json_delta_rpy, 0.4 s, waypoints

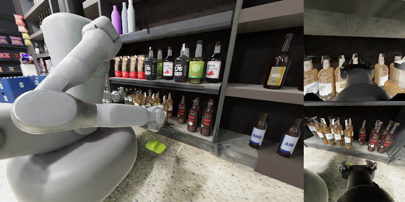R 300 -342 127, 78 20 -59, 27 -96 3, 97. L 691 218 241, 98 -18 2, -18 -98 0, 47. Camera -320 -655 517, 79 54 -29, 56 -83 0

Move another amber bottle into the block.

{"left": {"position": {"x": -156.0, "y": -58.8, "z": -6.1}, "rotation": {"roll": 0.2, "pitch": 0.7, "yaw": 0.1}}}
